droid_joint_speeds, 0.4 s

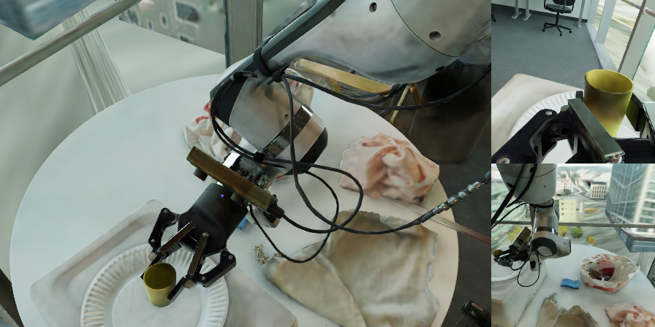R joints -10 42 22 -111 61 107 23, 471 325 239, -35 90 -24, 90 40 17, 41. Camera 139 389 813, 59 -37 -72, -53 -85 0

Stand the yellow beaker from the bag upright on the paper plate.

[0.02, 0.14, -0.01, 0.07, -0.02, 0.03, -0.02, 0.99]
